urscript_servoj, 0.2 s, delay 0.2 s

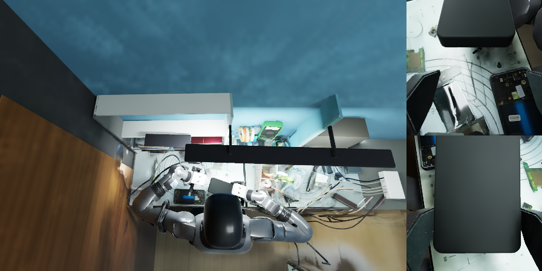R joints 0 -64 19 -54 35 37 25, 148 -56 84, 21 73 -65, 96 -27 1, 71. L joints -45 80 -39 -32 -35 25 -62, 178 77 109, -19 -63 -75, -96 28 0, 81. Camera 54 54 1105, 35 2 -94, 2 -100 -2
servoj([-0.0082, -1.1218, 0.3265, -0.9373, 0.6123, 0.6424, 0.4421]) # right
rq_move(35) # right
servoj([-0.7872, 1.3957, -0.6774, -0.5629, -0.6165, 0.4405, -1.0788]) # left
rq_move(2) # left

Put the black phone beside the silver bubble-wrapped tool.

servoj([-0.2351, -1.0084, 0.5172, -0.9508, 0.6086, 0.9547, 0.3554]) # right
rq_move(86) # right
servoj([-0.7848, 1.4076, -0.6643, -0.5500, -0.6220, 0.4400, -1.0786]) # left
rq_move(0) # left
